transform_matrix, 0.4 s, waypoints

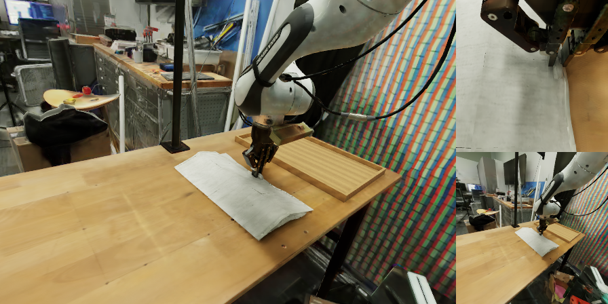R 604 -148 22, 1 -1 -100, 3 -100 1, 10. Camera 144 380 419, 68 -59 -44, -61 -78 11
matrix: 0.999 0.032 0.015 0.604 0.032 -0.999 -0.010 -0.148 0.014 0.011 -1.000 0.022; gripper: 0.010

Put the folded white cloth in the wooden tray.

matrix: 0.999 0.041 0.005 0.601 0.041 -0.999 -0.012 -0.153 0.005 0.012 -1.000 0.077; gripper: 0.000
